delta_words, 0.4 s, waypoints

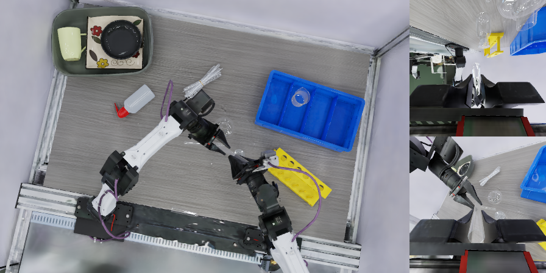R 106 1316 94, -40 26 88, 83 51 23, 18. L 70 1353 126, 57 70 -43, 61 -2 79, 18. Camera 1526, 1 99 12, 100 -1 0

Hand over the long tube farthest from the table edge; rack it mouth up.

R right 1 up 2 away 1 tipaway 1 close 18 L left 1 down 2 tipaway 0 open 30
